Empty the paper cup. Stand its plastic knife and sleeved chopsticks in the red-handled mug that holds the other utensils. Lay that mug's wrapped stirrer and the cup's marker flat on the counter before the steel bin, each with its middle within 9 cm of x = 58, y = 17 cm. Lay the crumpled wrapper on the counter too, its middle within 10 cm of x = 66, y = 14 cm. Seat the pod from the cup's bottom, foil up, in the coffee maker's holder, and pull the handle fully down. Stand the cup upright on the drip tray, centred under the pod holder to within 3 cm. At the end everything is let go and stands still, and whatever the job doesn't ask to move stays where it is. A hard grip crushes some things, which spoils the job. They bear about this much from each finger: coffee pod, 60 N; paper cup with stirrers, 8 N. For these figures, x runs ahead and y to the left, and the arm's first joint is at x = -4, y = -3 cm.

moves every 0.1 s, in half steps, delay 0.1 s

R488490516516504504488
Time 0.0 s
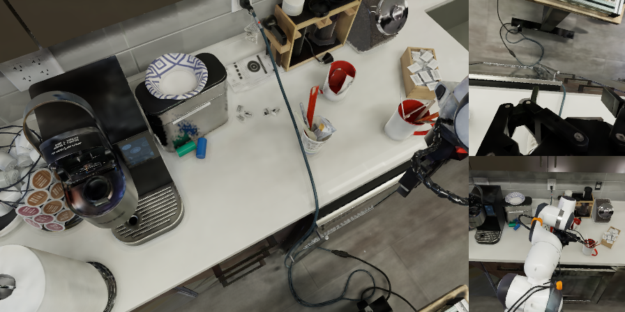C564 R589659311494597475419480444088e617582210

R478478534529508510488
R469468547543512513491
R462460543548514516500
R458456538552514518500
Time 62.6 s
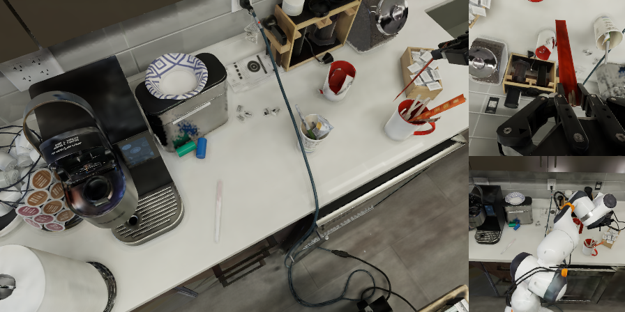C564 R606633379461580546427504432024e613583230

R579508474504486505490
R582514478504486505490
R577520482505486503490
R564518488503488502490
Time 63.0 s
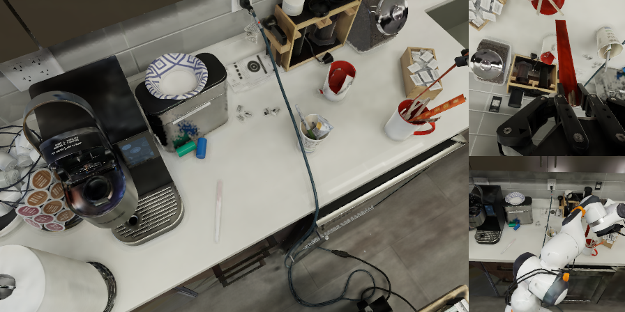C564 R621635375457577547431505427024e615583229

R552518493503490502490
R540516495502490501490
R535514495501492503490
R531510495501492503490
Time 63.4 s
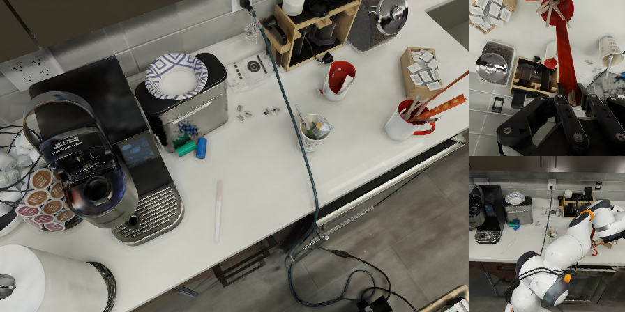C564 R629639374454575547434507425024e616584231

R525506496501492503490
R521504496499494502490
R518502497499494502490
R517500498
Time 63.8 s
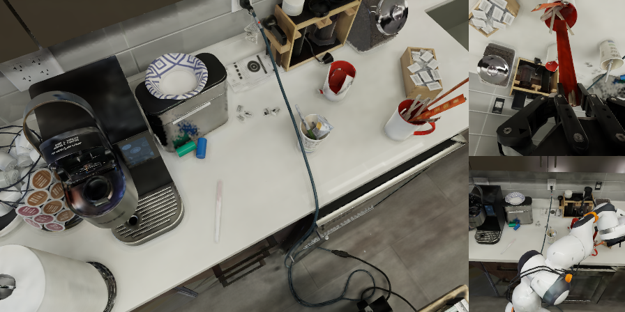C564 R633641374453575547435507424024e617584232

R517500498499494502490
R517498498499494502490
R512494500
R506492501
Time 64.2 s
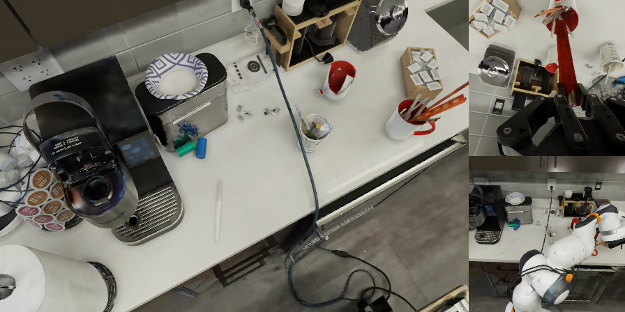C564 R636643373452574547436508423024e617584233

R502488501
R501488503
R501488503
R501488503
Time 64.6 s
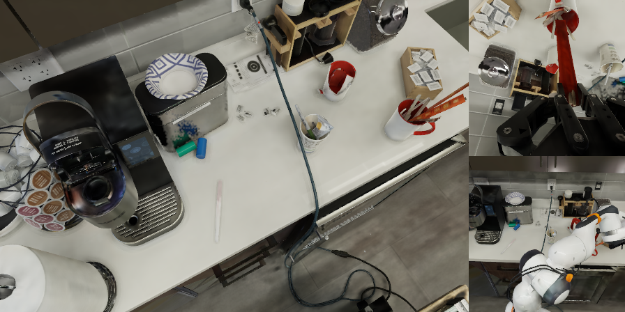C564 R636644373452574547436508423024e617584233

R502488504
R504492505
R503496502
hold
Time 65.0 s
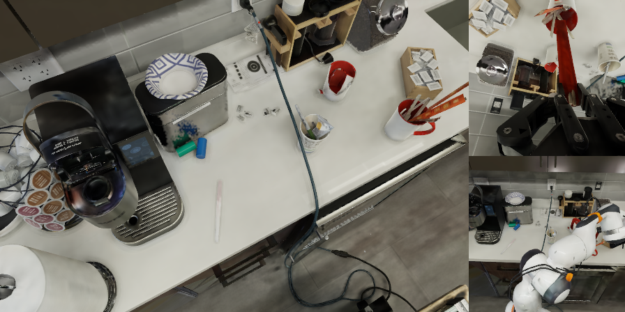C564 R636642373451574546438507422024e617584234

hold
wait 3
R488498505499498497490
R477496512497494494490
R467496518496492491490
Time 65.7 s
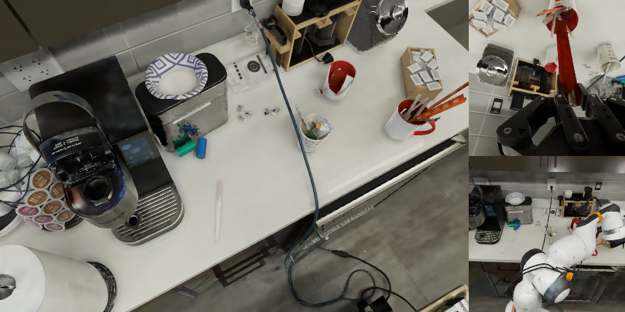C564 R636642373451574546438507422024e617585235

R459496523494490487490
R465506521492492486490
R471514518492494486490
R485526514493498489490
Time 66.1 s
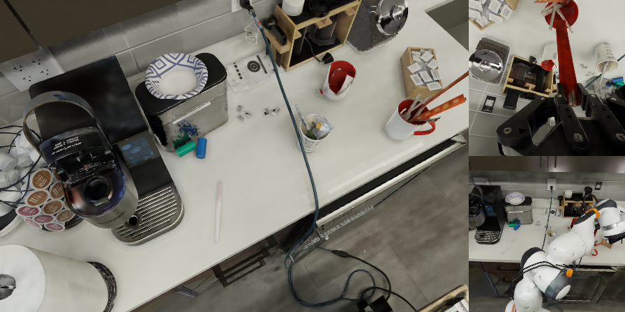C564 R631641376451576543442508419024e616585237

R493536508493500492490
R499550506495502493490
R501558505497502494490
R500564507499502495490
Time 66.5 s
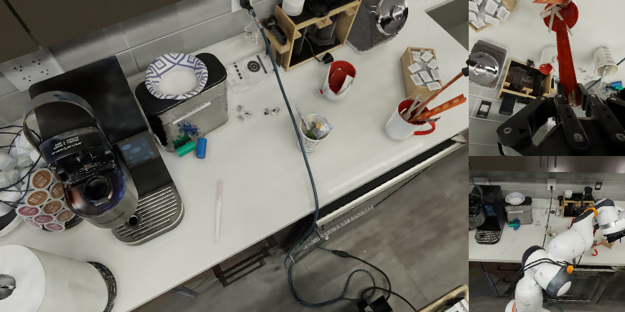C564 R629646378452578540444507418024e615586240

R500568507
R498568508
R495568509
R494548506
